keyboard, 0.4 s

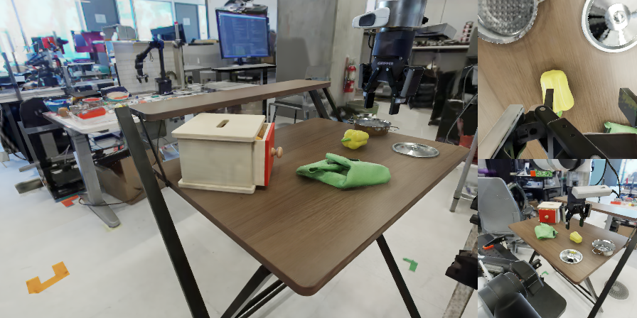R 330 146 622, -1 100 1, 37 2 -93, 68. Camera 248, -1 39 92, 100 4 0

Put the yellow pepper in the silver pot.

> a22 f2 w6 q7 x1
